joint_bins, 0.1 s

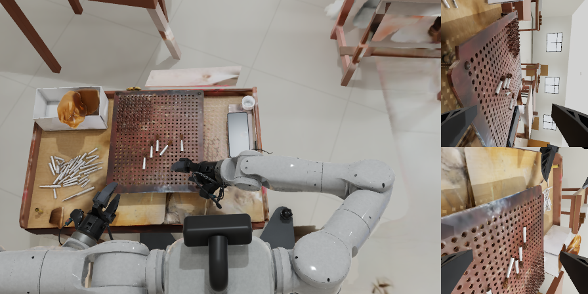R joints -25 -46 -8 -118 -28 1 24, 321 109 143, 17 80 -58, 12 57 82, 89. L joints 96 11 -13 -117 -158 -13 -65, 265 321 132, 89 -39 -23, 21 -11 97, 89. Camera -49 -5 1299, 36 0 -93, -2 -100 0

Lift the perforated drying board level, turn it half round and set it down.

129 129 128 129 129 127 128 255 128 126 129 127 128 126 128 254
